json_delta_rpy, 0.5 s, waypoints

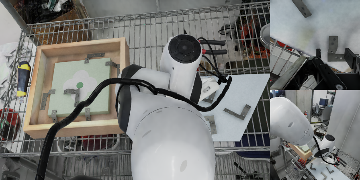R 733 -149 22, 23 15 -96, -59 81 -2, 49. Camera 295 -207 866, 44 17 -88, 6 -98 -16

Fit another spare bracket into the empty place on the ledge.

{"arm": {"position": {"x": -0.2, "y": -0.6, "z": 0.0}, "rotation": {"roll": 0.2, "pitch": -0.3, "yaw": -0.1}}}
